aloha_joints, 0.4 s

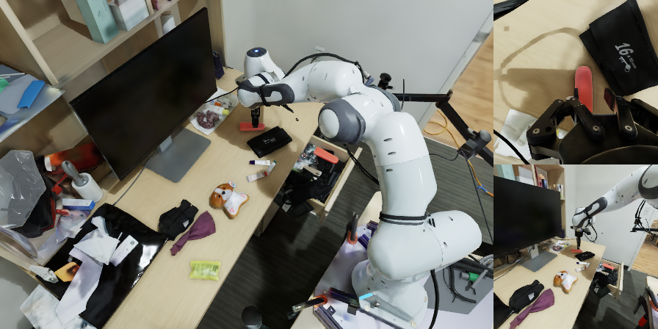R joints -35 56 16 -72 -17 126 -51, 685 -306 58, -1 -1 -100, -59 81 -1, 50. Camera 158 441 1056, 35 -45 -82, -79 -61 0
[-0.607, 0.971, 0.277, -1.252, -0.289, 2.193, -0.891, 0.57]

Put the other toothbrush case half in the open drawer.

[-0.570, 1.087, 0.278, -1.059, -0.284, 2.126, -0.917, 0.57]
